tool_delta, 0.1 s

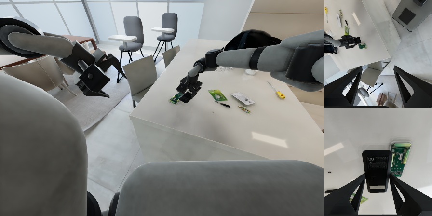R 154 404 514, -3 100 1, -75 -3 67, 58. L -150 195 297, 43 86 28, -69 51 -51, 79. Base. Camera 459, 0 71 71, 100 0 0

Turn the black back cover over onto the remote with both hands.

R500501502500500500492 L500500500500500500501 B500500500
